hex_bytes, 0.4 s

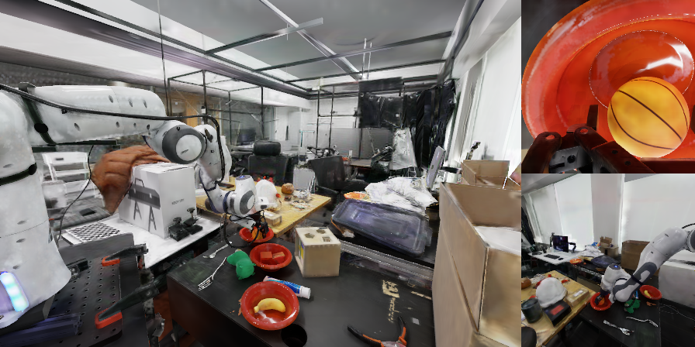R -13 526 979, 18 95 25, -77 -2 64, 78. Camera 558, 0 20 98, 100 0 0

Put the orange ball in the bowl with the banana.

7FD7FD7F97F97FF804901
